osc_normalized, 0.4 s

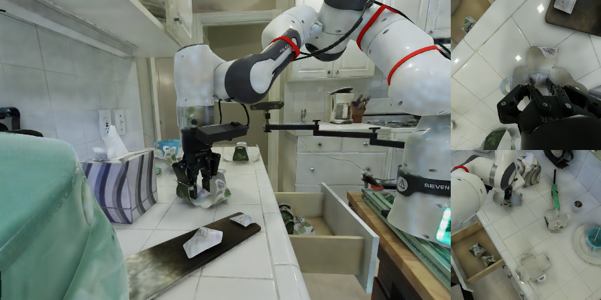R 555 35 228, 0 -2 -100, 58 81 -1, 39. Camera 428 550 450, 11 -97 -21, -99 -11 -2

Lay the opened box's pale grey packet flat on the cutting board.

[-0.004, -0.001, 0.133, -0.005, 0.000, 0.002, 0.56]
